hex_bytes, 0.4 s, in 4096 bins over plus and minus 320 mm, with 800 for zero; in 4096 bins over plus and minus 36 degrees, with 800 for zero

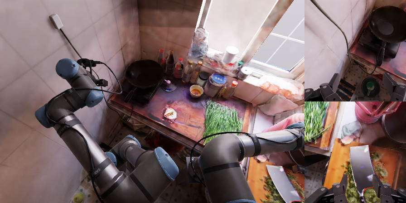R 745 803 104, 14 99 9, 97 -12 -23, 53. L -308 662 535, 1 88 48, 100 -1 -1, 88. Camera 1809, 1 84 54, 100 -1 0

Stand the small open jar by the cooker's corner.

9F47BE6DF8B59F889C664800800800800800800000
